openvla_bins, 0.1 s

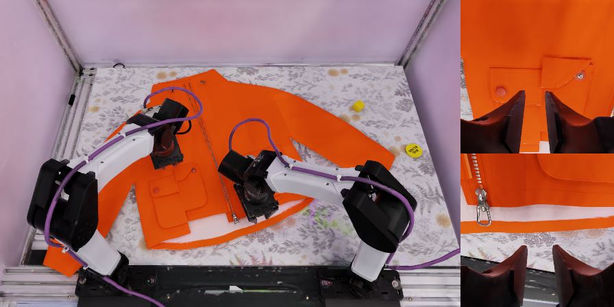R 77 165 955, 0 39 92, 92 -36 15, 30. L -174 26 1002, -13 13 98, 94 -29 17, 21. Camera 971, -2 -50 -86

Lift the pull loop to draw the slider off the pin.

122 132 127 130 128 128 86 127 127 128 129 128 129 65
